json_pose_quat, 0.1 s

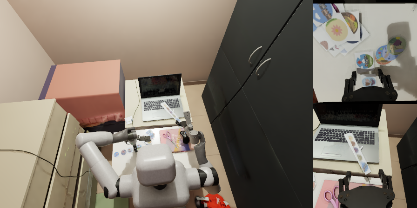R 470 -228 179, 82 11 -57, 14 -99 1, 72. L 334 169 29, -1 -1 -100, -99 -14 1, 58. Camera -93 9 1322, 54 -4 -84, -10 -99 -2
{"right": {"position": [0.470, -0.228, 0.179], "rotation": [0.029, -0.883, -0.065, -0.464], "gripper": 0.072}, "left": {"position": [0.334, 0.169, 0.029], "rotation": [0.006, 0.756, -0.654, -0.001], "gripper": 0.058}}

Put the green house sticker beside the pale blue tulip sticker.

{"left": {"position": [0.349, 0.178, 0.075], "rotation": [0.003, 0.756, -0.654, 0.004]}}
